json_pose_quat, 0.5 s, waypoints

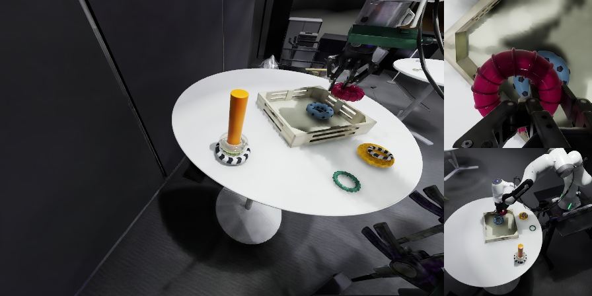R 640 -74 119, 3 0 -100, 76 65 2, 30. Camera 344 496 350, 62 -30 -72, -42 -91 1
{"arm": {"position": [0.640, -0.074, 0.119], "rotation": [0.013, 0.420, 0.908, 0.006], "gripper": 0.030}}

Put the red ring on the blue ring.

{"arm": {"position": [0.689, -0.064, 0.074], "rotation": [-0.003, 0.424, 0.906, 0.001], "gripper": 0.000}}
